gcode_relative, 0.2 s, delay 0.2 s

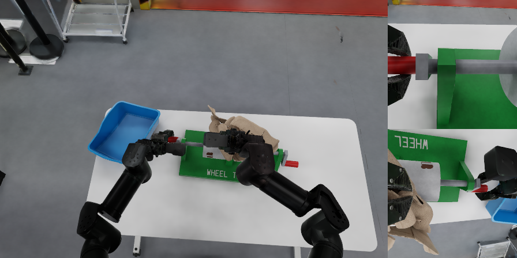R 601 -80 215, 44 30 -85, 90 -11 43, 9. L 682 125 56, 52 -28 -81, -82 11 -56, 27. Camera 79 2 1354, 45 2 -89, -1 -100 -2

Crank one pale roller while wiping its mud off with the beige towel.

T1 G91 G1 X-0.3 Y0.9 Z-0.3 A0.0 B0.0 C0.0 S0.0
T2 G91 G1 X-19.1 Y2.5 Z3.5 A0.0 B0.0 C0.0 S0.0
